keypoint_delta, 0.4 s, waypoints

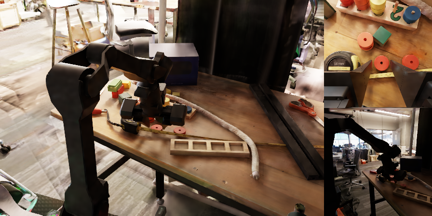R -18 500 768, 10 91 40, 97 0 -23, 43. Camera 519, 0 50 87, 100 0 0

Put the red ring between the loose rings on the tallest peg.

R501502500514500496482500504
